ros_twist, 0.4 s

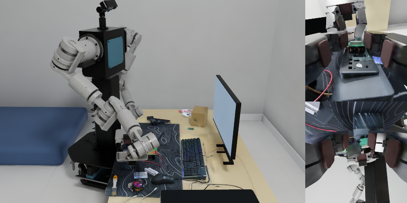R 319 -317 59, -36 74 -57, -91 -41 4, 51. L 282 -301 72, 40 -91 -8, -91 -39 -15, 38. Camera 940 -1678 962, -32 88 -34, 94 34 0

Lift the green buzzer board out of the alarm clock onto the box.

right_twist: {linear: {x: 0.000, y: 0.000, z: 0.000}, angular: {x: 0.00, y: 0.00, z: 0.00}}
right_gripper: {position: 0.051}
left_twist: {linear: {x: -0.009, y: 0.019, z: 0.024}, angular: {x: 0.00, y: 0.00, z: 0.00}}
left_gripper: {position: 0.037}
